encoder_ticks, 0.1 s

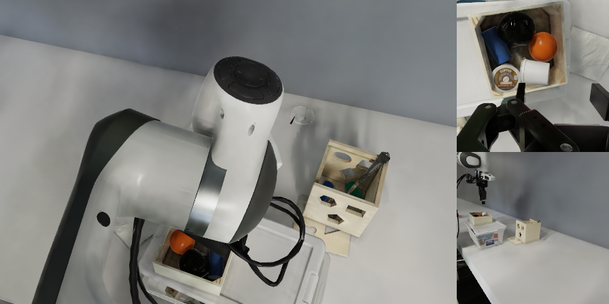R joints 5 -28 6 -135 17 111 15, 407 139 274, 2 24 -97, 18 95 24, 72. Camera 146 -2 869, 53 16 -83, 28 -96 -1
2103,1731,2114,509,2246,3313,2224,72

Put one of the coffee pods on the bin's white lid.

2089,1700,2105,440,2249,3383,2224,72
